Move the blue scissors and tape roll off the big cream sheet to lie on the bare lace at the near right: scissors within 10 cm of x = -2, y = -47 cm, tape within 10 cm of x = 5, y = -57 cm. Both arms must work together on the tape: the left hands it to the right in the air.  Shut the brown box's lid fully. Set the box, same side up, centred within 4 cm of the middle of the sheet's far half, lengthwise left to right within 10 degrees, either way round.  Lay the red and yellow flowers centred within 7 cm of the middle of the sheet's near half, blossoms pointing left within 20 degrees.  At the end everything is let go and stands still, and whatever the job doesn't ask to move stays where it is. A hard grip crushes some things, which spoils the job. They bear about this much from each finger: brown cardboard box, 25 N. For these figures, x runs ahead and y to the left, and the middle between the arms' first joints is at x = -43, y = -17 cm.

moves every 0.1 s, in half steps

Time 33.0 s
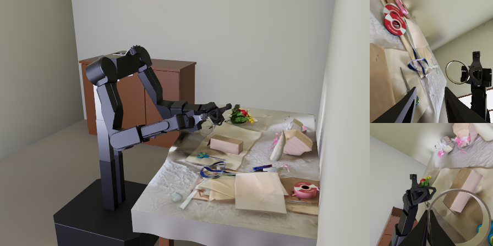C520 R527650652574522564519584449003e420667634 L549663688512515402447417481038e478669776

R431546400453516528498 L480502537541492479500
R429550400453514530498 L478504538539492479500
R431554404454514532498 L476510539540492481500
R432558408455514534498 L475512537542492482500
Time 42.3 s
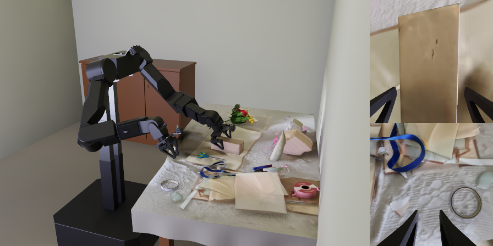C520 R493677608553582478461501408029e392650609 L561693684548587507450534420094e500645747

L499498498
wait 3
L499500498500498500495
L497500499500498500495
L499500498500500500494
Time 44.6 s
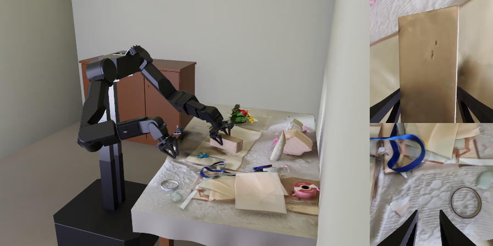C520 R493677608553582478461501408029e392650609 L560687683546589499436533431072e502644753

L535458513497552491500
L531480514498554494500
L530488519500552496500
L536486523500550496500
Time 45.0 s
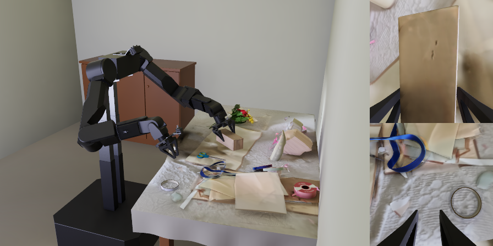C520 R493677608553582478461501408029e392650609 L564683683544587477414533462072e508639764

L539490524500552496500
L541498532503550497500
L544506539506546498500
L546506538506544498500
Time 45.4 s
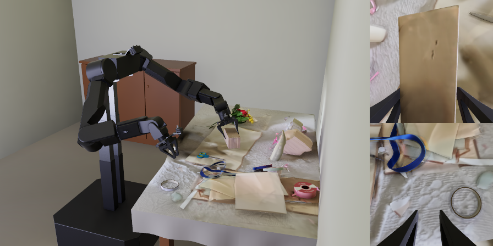C520 R493677608553582478461501408029e392650609 L568682683532585458406535499072e514628768

L546504538507546495500
L548510538508546497500
L549518542508544497500
L541532532508528499500
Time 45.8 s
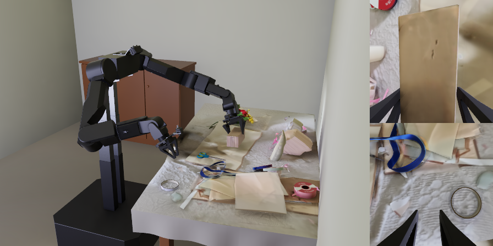C520 R493677608553582478461501408029e392650609 L576683689518584449414538532072e518613762

L523540511508518499500
L512540504508506499500
L512534509508496499500
L510522511
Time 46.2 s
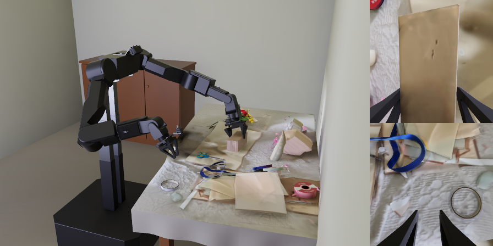C520 R493677608553582478461501408029e392650609 L577689688515585450416537539072e517610748

L506518511
L501510504
L501506502
hold
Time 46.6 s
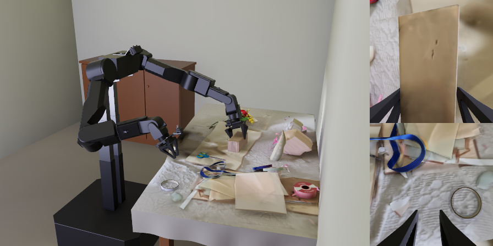C520 R493677608553582478461501408029e392650609 L578691690515586451415537538072e516610746

hold
L499504498
L499504498
hold
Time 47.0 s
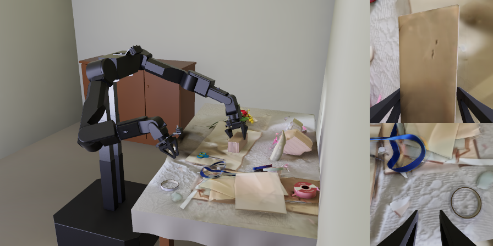C520 R493677608553582478461501408029e392650609 L578691689515586451415537538072e515610745

hold
hold
hold
hold
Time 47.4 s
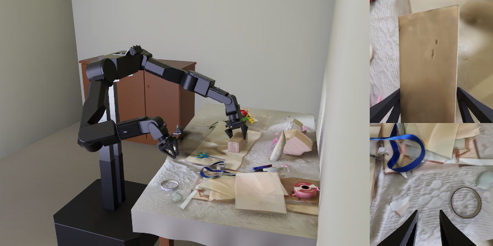C520 R493677608553582478461501408029e392650609 L578691689516586451415537538072e515610745

hold
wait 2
R500500500500500500540 L499500498500500500522
R500500500500500500540 L500500500500500500523
R500500500500500500540 L500500500500500500515
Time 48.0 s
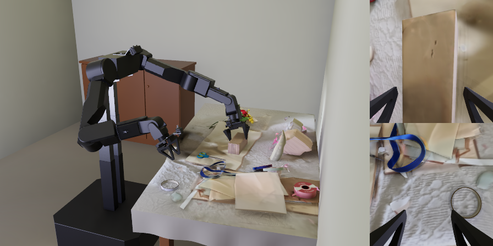C520 R493677608553582478461501408068e392650609 L578691689516586451415537538092e515610745

R500502500500500500528
R500502500500500500516
R500502500500500500505
hold
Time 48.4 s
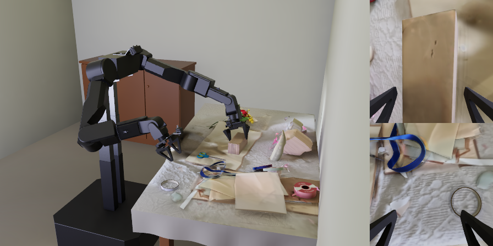C520 R493677608553582478461501408089e392650609 L578691689516586451415537538093e515610745

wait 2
L495474515
L491448527
L484400538489506500500
L480380550491506499500
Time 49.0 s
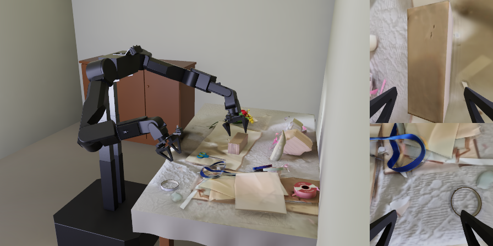C520 R493677608553582478461501408089e392650609 L577682698517588456414535538093e519609766

L472406568497516492500
L470442592504522488500
R513502523 L470472622512522487500
R525506544501500502500 L474488633516520486500
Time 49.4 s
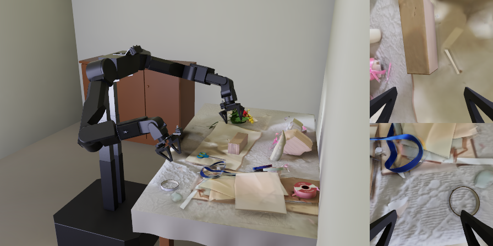C520 R492678609551582476459499409089e394651610 L574672718519589458422539548093e519606791

R548510589503498503500e570524523 L467496631516520486500
R566506610503498503500e595528531 L463496625517522487500
R577496617503494501500 L462498629517522487500
R571500612504496500500 L465498630517520487500e454480602
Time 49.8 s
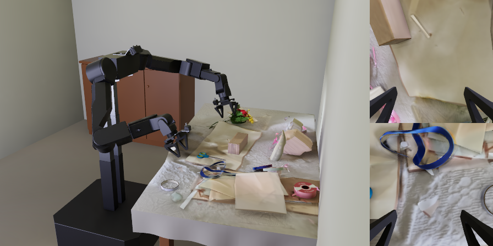C520 R502681628549585478459500409089e409657617 L569673745523592468433539564093e513602811

R565512608504500505500 L463498631517520487500e449478600
R564512604504500505500 L463498625515518488500
R569508607503498503500e604502551 L460506628517520489500
R568508603501500504500e602494552 L463506631517520489500
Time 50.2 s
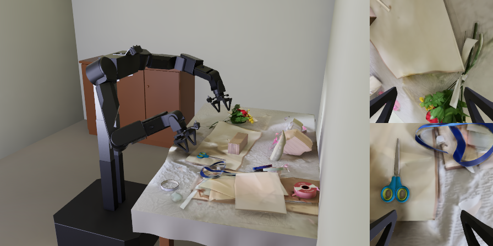C520 R513684649545587480457502410089e425661629 L565674771528593476446536576093e504597827

R562504588498498505500 L481530599516516490500
R553506581500500506500 L502552563516514490500
R536504553 L506554523511512496500
R529500534 L504552516507504502500
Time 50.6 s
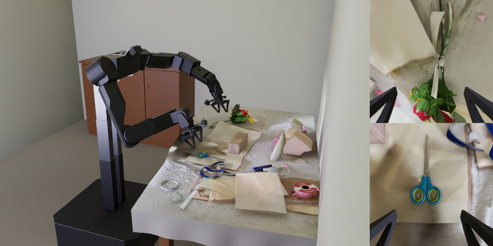C520 R520686663542589481457501410089e438661638 L566681782533593481456532584093e500596832

R519494510e527484499 L503526508
R514492503e521482492 L501510504
R512490498 L499504503
R510492492
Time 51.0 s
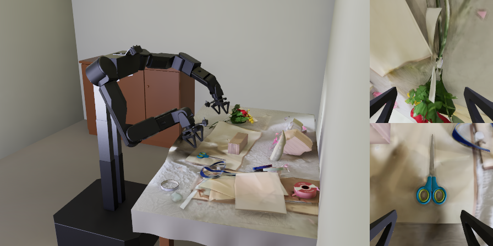C520 R521686666542589481457501410089e440660638 L566683783533593482456532584093e501597831

R508492493
R508492493
R506492493
R504496494
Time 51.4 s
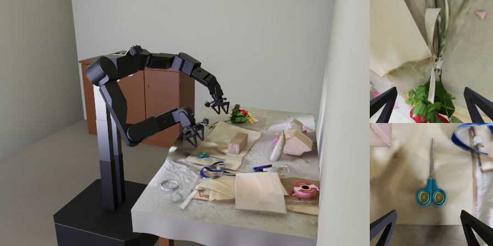C520 R522685665543588481457501410089e441660638 L566683783533593482456532584093e501597831

R500500496
R500500496
R500500496
R500500496
hold
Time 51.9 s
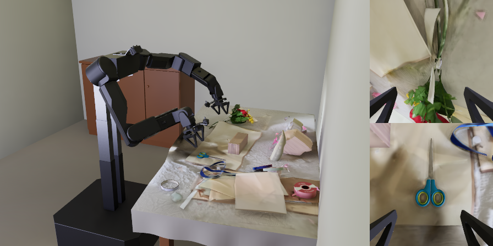C520 R522685665542588480457500410089e441659638 L566683783533593482456531584093e501598831

hold
hold
R502514499 L504514499500502500463
R505530496 L510528498500502500463
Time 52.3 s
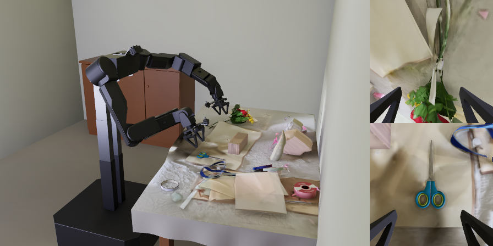C520 R524686664544588480458500409089e441660638 L567684782533593481457533584070e501598830

R506550493 L515546499502502499476
R507564495 L515556501
R501564497504504505500e492514514 L513550501
R495562510507504506500e495514517 L512540504
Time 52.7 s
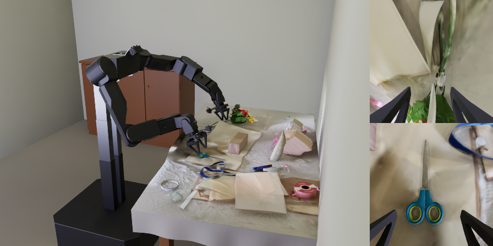C520 R526694660544587478456500410089e440660638 L569694781533593481458532585055e504603825

R500542513 L512526504
R498536518 L510522503
R495530521 L505518502
R492526520505498502500 L503514501
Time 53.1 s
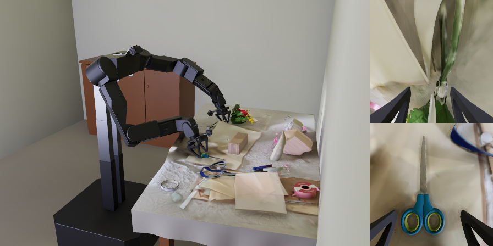C520 R527698659544587478456499410089e440661639 L571697780533593481458532585055e506606823

R492518520 L501506504
R494514517 L502502506
R494512517
R494512517
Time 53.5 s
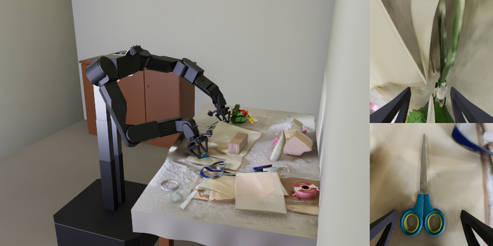C520 R527699659544587478457499410089e440661640 L571698781533593481457532585055e506606822

R494512517
R494512517
R495510515
R497504510
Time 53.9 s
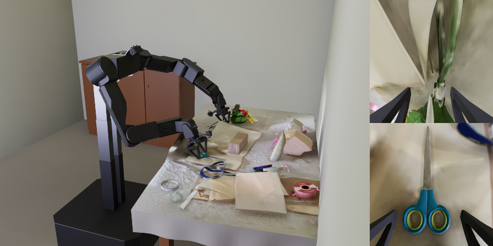C520 R527700661543588479457500410089e439662641 L571698781533593482458532585055e506606822

hold
hold
hold
R500500500500500500460 L500498500500502500460
R500502500500500500460 L500498500500502500460
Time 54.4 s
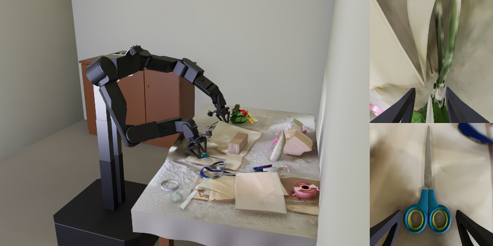C520 R527700662543588480457501410070e439662641 L571698781532593481458532585034e506606822

R500502500500500500460 L500500500500500500460
R500502500501500502460 L498500501500500500475
R500502500501500502460 L500500500500500500475
R500500500500500500460 L500500500500500500475
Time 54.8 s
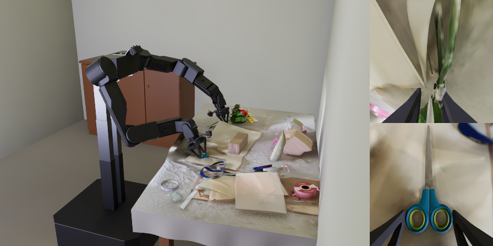C520 R527700662543588480457501410065e439662641 L571698781532593481458532585026e506606822

R500482500 L502490506
R500462500 L504482511
R501428497 L512460534500498500490
R504404494496498495490 L524436553500496500490
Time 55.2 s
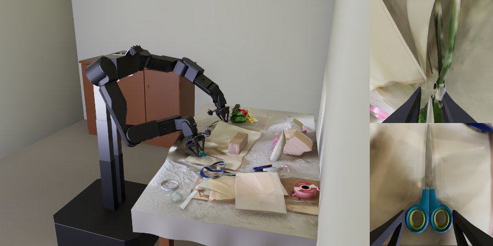C520 R523697664538591482455501410065e439661640 L571695782530593480458531585026e506604823

R499392473494498489490 L525392546500486496490
R485398454494498489490 L514366520500480496490
R456438439495498493490e473456414 L489396434494480496490
R446460435495498493490e455458412 L478432372493480494490
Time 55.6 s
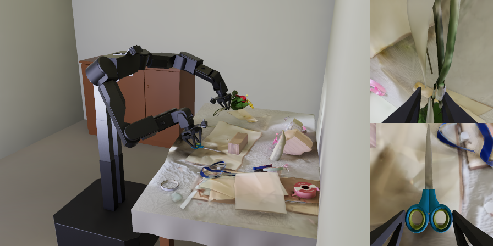C520 R518684656539590482455502411065e438655629 L573676787535593492442529576026e504597827

R440472430492496495490 L465472336493484498490
R439480437495496493490 L457496326493484498490
R434490443 L458502341493482498490e525594433
R425498436e423470435 L463498352494478500490
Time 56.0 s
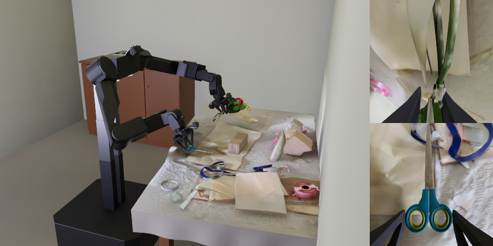C520 R508682646542589481457501410065e427652619 L567675761537593497431529567026e509607818

R430492432e425458434 L467496352492476501490
R431484429492498496490 L474500360493474498490
R428492443 L470504372496470500490
R425496442 L466508374499472503490
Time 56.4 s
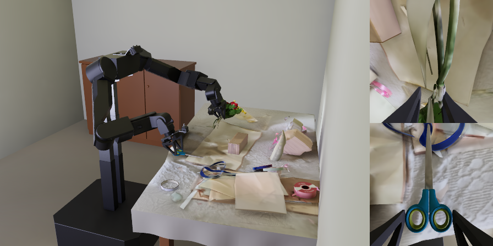C520 R494683633542589481457501410065e410646608 L559675730538592503419532549026e513621797

R429492434 L464508366497474503490
R432488431 L463506364497474503490
R441506443e423464475 L461510370499474503490e512496383
R450522452 L461512370499474503490e510482377
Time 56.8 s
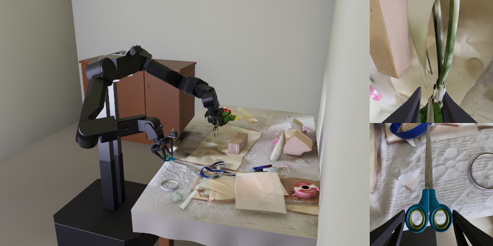C520 R482686622543588481457502410065e394641603 L551677704535593509410531530026e515626775

R469542473 L477536404504482499490
R483554483 L488556426500486500490
R493558488 L498584477504490500490
R498554494 L500598504503494503490e490514472
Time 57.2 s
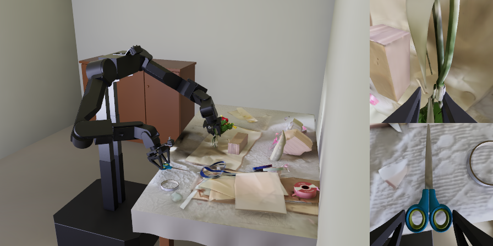C520 R479696619544588479457500410065e389642604 L549687689535593510408532523026e514626759

R498540501 L500580517505496502490e495506487
R497526499 L504548516506498500490
R499514498 L500524500
R500510500 L498514494
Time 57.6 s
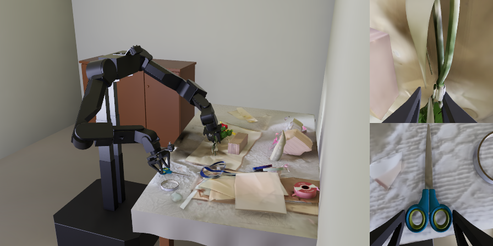C520 R479701618543588479456500410065e389645605 L549696691534593512408531522026e513627758

R498506501 L497510499
L498508501
L500504500
hold
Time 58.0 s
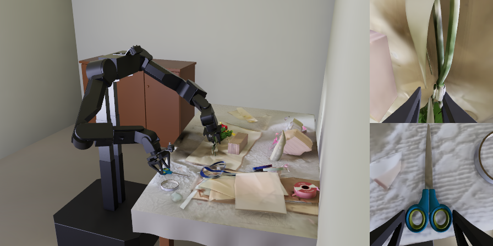C520 R479701618543588479456500410065e389645606 L549697691534593512407531522026e513628757

hold
hold
hold
hold
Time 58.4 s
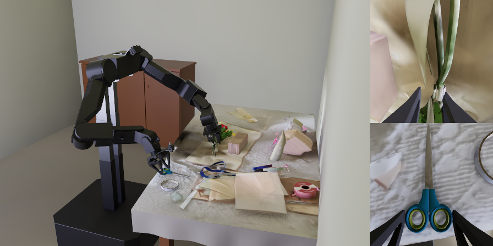C520 R479701618543588479456500410065e389645606 L549697691534593512408531522026e513628757

hold
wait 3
R498500501501500502526 L498500501500500500524
R498500501501500502526 L500500500500500500524
R500498500500500500524 L500500500500500500521
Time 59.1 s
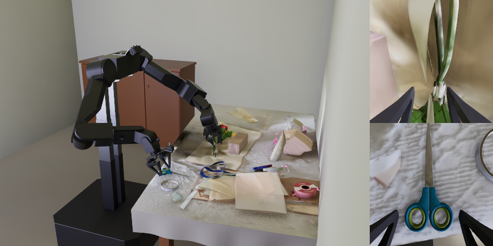C520 R479702619543588480456500410087e389645606 L549697691534593512408531522046e513628757

R506494498499500498506 L500500500500500500505
R504494499
R504496499
R504496500
R504472499 L490476497
R504446499 L481452494
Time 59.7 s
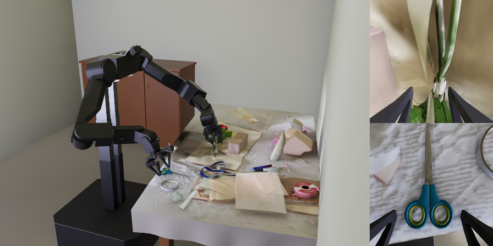C520 R477701619540589481456501410090e389644605 L548696692534593516407531522048e513627757

R512410493492496484500 L465414485
R526382484484494468500 L461384487494502500500
R525388482482492462500 L470388498493502498500e538408533
R519410489484492463500 L483390506495506493500
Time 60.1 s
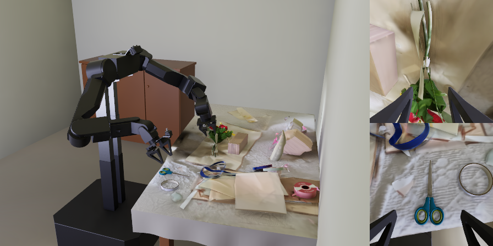C520 R482682617558577475459501409089e386640602 L539679689531594514406528520048e516620760

R507444491489496476500 L492422518501508491500
R499468496493496488500 L487454516
R501478497495498491500 L486486514e508466510
R498486494e491502503 L495490510e505478509
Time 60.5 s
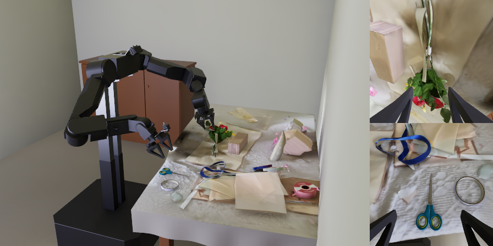C520 R483677616565571473461501408089e383638602 L537672690533593513407530523048e519609761

R499494496 L505486509
R500496500 L505488509
L503490508
L503490509
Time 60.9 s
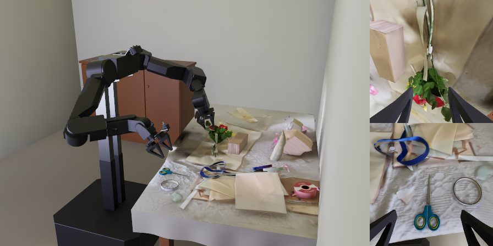C520 R483676615565570472460500408089e382638602 L537671691534593513407530523048e520608762

L502492506
L501494502
hold
hold
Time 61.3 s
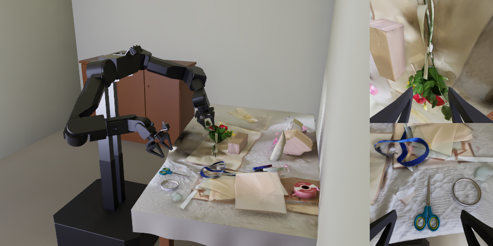C520 R483676615566570472460500408090e382638602 L537671691534593513407530523048e520607762

hold
hold
hold
hold
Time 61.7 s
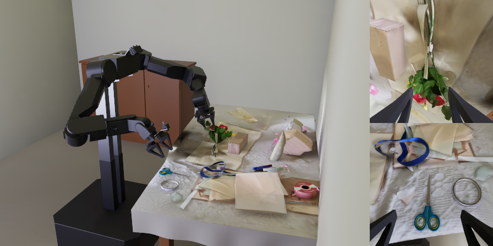C520 R483676615566570472460500408090e382639602 L537671692534593513407530523048e520607763

hold
hold
hold
hold
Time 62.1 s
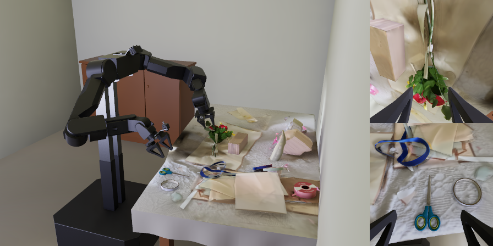C520 R483676616566570472460500408089e382639602 L537671692534593513407530523048e520607763

hold
hold
hold
hold
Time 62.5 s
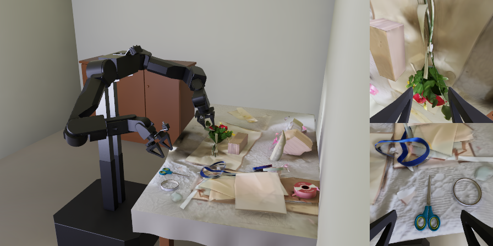C520 R483676616566570472460500408089e382639602 L537671692534593513407530523048e520607763

done
